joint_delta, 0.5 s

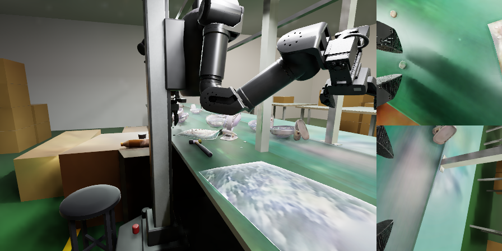R joints 4 -6 -46 -130 32 46 93, 378 -437 210, 75 32 -58, 39 -92 0, 92. L joints 103 38 43 -130 -10 18 -35, -34 499 24, 0 0 -100, -87 -50 0, 33. Camera -282 -860 264, 26 95 -18, 96 -26 -1

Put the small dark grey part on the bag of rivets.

L489509483510497504509499
